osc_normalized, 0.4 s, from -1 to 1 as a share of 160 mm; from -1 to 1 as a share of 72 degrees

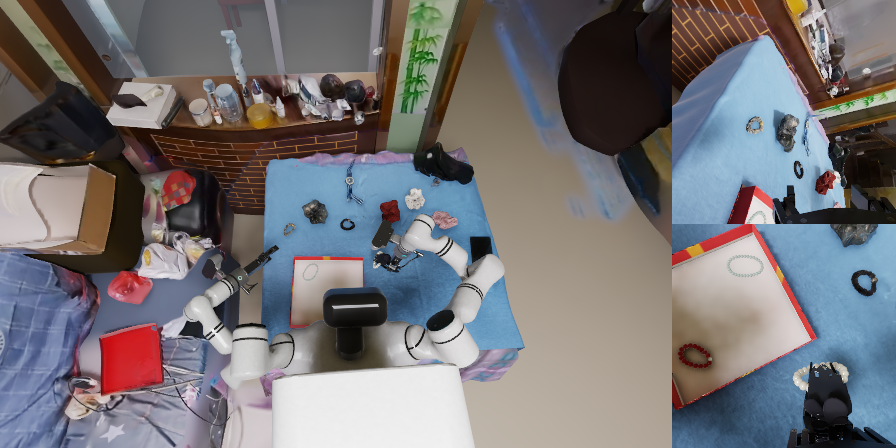R 319 -176 149, 8 12 -99, 87 -50 1, 32. L 361 244 192, 68 -57 -46, 16 -50 85, 64. Camera -157 28 1395, 46 -1 -89, -6 -100 -2

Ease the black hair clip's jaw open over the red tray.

[0.005, 0.345, 0.001, -0.001, -0.002, -0.407, 1.00, -0.134, -0.157, -0.090, -0.249, 0.176, 0.045, -1.00]
